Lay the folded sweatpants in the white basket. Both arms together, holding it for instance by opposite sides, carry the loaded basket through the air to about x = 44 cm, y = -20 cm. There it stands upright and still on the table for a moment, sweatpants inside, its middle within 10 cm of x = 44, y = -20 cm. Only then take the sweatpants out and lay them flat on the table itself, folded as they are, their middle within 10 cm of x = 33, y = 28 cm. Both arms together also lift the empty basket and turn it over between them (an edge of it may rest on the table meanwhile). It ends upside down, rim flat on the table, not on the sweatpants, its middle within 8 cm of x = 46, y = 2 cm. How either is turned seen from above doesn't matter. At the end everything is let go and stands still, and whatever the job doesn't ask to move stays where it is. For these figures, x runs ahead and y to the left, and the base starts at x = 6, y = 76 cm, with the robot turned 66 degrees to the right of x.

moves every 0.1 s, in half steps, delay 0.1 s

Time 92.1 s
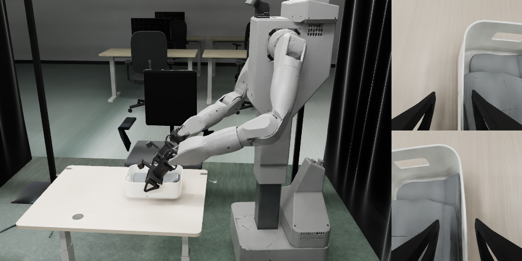C520 R445719691437577488503517598049e557655769 L442719642438578512502486599049e576640616 E500558

hold
hold
R500500500500500500460 L502500502502500500460
R500500500500500500460 L502500506502502500460
R500500500500500500465 L502502510502502500464
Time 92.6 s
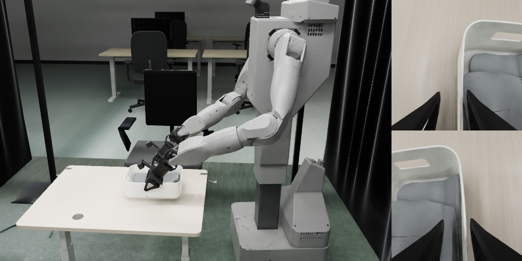C520 R445718692437577489504517598026e557655769 L442719642438578513502485599026e576640616 E500558

R500500498498500502485 L502502512504500500485
R500500496 L504502510
L502502510
R500496498 L502500510
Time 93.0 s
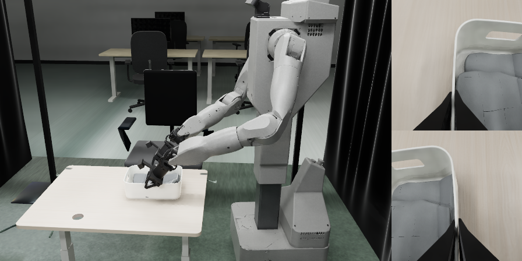C520 R444719692437577489504517599004e557655769 L442719643438578513503486599004e576640616 E500558

R500494498e492498510 L502498508
R500482500e492498514 L502484510
R496468502 L502472512
R488448518 L493452526
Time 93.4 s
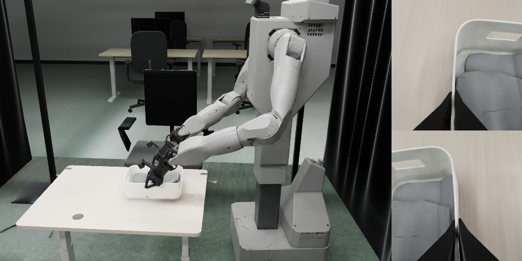C520 R445718693437577489504517599004e556655772 L443719644439578513502486599004e577640616 E500558

R479434529 L483436542
R467436547498498502496 L474438559
R462446557 L468450569
R464458559 L472464571
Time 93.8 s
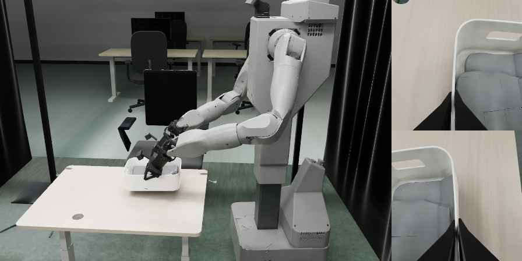C520 R442709699438578488502517599004e556656777 L440710649439578512502486599004e576640617 E500558

R462468563 L470472577506498502497
R460474567498500502496e497502530 L470476577
R460476569e499502528 L468478577
R462482569498500502496 L466480581
